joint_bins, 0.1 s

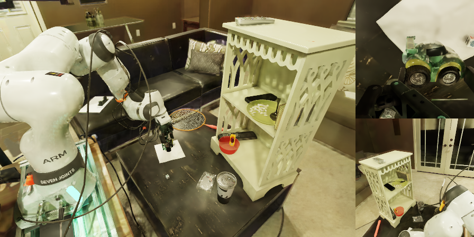R joints 64 80 -26 -93 31 161 76, 492 289 92, 14 -25 -96, 75 66 -6, 76. Camera 114 -496 895, 40 71 -58, 86 -51 -4

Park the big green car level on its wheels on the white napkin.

128 128 128 128 128 128 128 109
